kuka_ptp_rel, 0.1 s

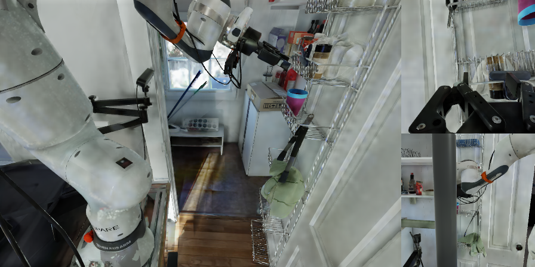R joints 55 -14 -5 -125 -74 117 110, 508 302 483, 86 -30 -41, 36 93 9, 62. Camera 192 -282 592, 6 84 -53, 100 -6 0

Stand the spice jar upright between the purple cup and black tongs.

PTP_REL {A1 -0.08, A2 3.75, A3 -0.14, A4 6.60, A5 2.40, A6 -3.30, A7 -2.49}
